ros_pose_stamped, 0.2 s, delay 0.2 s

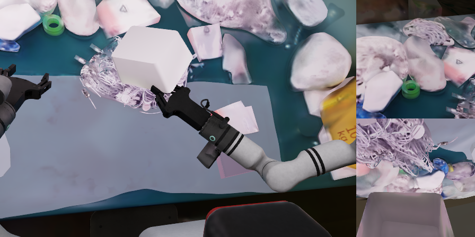R 375 50 281, 67 72 -20, -70 70 18, 12. L 419 328 225, 78 -21 -60, -26 -97 0, 64. Camera 153 197 858, 24 -30 -92, -8 -95 29
right_pose: {position: {x: 0.3754, y: 0.0497, z: 0.2811}, orientation: {x: -0.244, y: 0.736, z: 0.303, w: 0.553}}
right_gripper: {position: 0.0125}
left_pose: {position: {x: 0.4193, y: 0.3279, z: 0.2253}, orientation: {x: 0.885, y: -0.117, z: 0.446, w: 0.057}}
left_gripper: {position: 0.0642}

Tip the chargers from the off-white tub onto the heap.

right_pose: {position: {x: 0.3245, y: 0.0696, z: 0.2836}, orientation: {x: -0.351, y: 0.704, z: 0.342, w: 0.514}}
right_gripper: {position: 0.0000}
